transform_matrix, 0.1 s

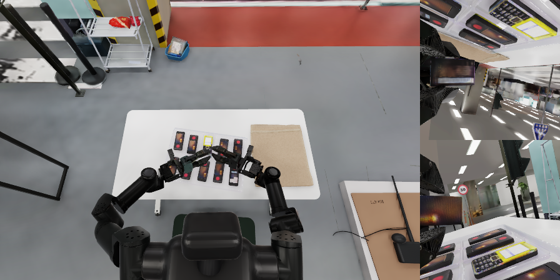R 506 12 132, 42 90 -11, -26 0 -97, 51. L 483 21 137, 47 -87 -14, 28 0 96, 43. Camera 66 -10 1243, 42 3 -91, 3 -100 -2
right matrix: 0.870 -0.259 0.420 0.506 -0.434 0.003 0.901 0.012 -0.234 -0.966 -0.110 0.132; gripper: 0.051
left matrix: 0.836 0.281 0.472 0.483 0.492 -0.001 -0.871 0.021 -0.245 0.960 -0.139 0.137; gripper: 0.043

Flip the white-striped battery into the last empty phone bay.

right matrix: 0.870 -0.257 0.420 0.507 -0.434 0.000 0.901 0.009 -0.232 -0.966 -0.111 0.131; gripper: 0.036
left matrix: 0.836 0.282 0.471 0.483 0.491 0.001 -0.871 0.021 -0.246 0.959 -0.138 0.138; gripper: 0.037
